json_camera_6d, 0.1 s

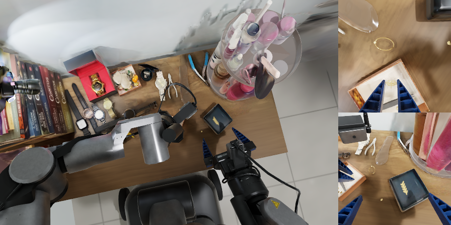R 168 81 750, -27 -68 69, 94 -34 2, 101. L 17 44 840, 23 -9 97, 67 74 -9, 18. Camera 862, 0 -12 -99
{"right": {"position": [0.168, 0.081, 0.750], "rotation": [-0.218, -0.650, -0.728, 0.939, -0.343, 0.025], "gripper": 0.101}, "left": {"position": [0.017, 0.044, 0.840], "rotation": [0.708, -0.667, -0.233, 0.667, 0.740, -0.088], "gripper": 0.018}}

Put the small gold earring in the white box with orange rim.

{"right": {"position": [0.168, 0.081, 0.750], "rotation": [-0.218, -0.650, -0.728, 0.939, -0.343, 0.025], "gripper": 0.101}, "left": {"position": [0.017, 0.044, 0.840], "rotation": [0.709, -0.665, -0.235, 0.666, 0.741, -0.090], "gripper": 0.031}}
